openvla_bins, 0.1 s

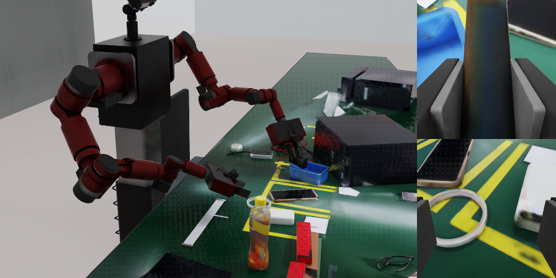R 123 178 1768, 87 37 34, 20 35 -91, 56. L 355 65 2024, 34 91 -25, -86 19 -48, 23. Camera 866, 0 -94 -34

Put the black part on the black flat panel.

120 122 135 129 113 122 161 108 129 120 129 152 136 0
